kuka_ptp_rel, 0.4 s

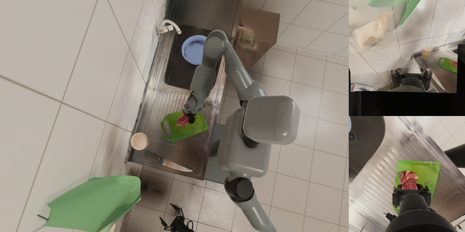R joints 60 58 -121 129 -46 25 -30, 299 -126 149, 8 7 -99, -70 71 -1, 67. L joints 135 -48 -112 -123 -53 35 49, 295 443 368, 74 -32 -59, -39 -92 1, 89. Camera 315 160 1578, 5 -19 -98, -97 -25 0

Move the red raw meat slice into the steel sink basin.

R: PTP_REL {A1 -0.45, A2 0.15, A3 -0.01, A4 -0.21, A5 -0.21, A6 -0.19, A7 0.03}
R: GRIP(26.5)
